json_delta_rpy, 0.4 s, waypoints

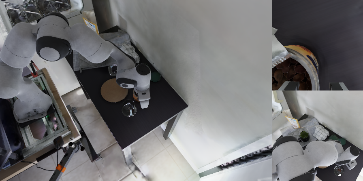R 548 -286 63, -2 1 -100, -34 -94 0, 33. Camera 236 -742 1097, 26 43 -87, 85 -53 0

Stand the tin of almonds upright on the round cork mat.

{"arm": {"position": {"x": 2.7, "y": -1.5, "z": -4.8}, "rotation": {"roll": -0.2, "pitch": -0.9, "yaw": 0.0}, "grip": 0.44}}
